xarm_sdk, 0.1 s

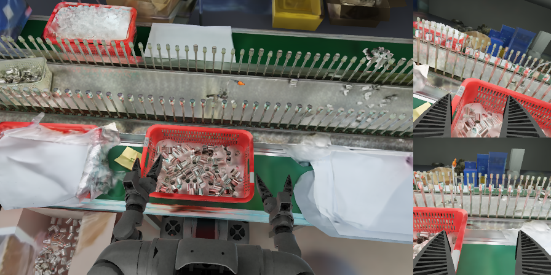R 347 -256 286, 92 2 -40, 3 -100 3, 119. L 381 259 292, 92 1 -39, 13 -96 27, 93. Camera -7 11 1338, 44 1 -90, 7 -100 2
right.set_servo_cartesian([346.8, -256.4, 285.9, 176.2, -66.2, 5.2])
right.set_gripper_position(841)
left.set_servo_cartesian([381.3, 259.5, 291.7, 145.6, -61.9, 38.7])
left.set_gripper_position(661)

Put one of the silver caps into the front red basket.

left.set_servo_cartesian([418.6, 249.1, 294.6, 148.4, -63.5, 34.5])
left.set_gripper_position(603)
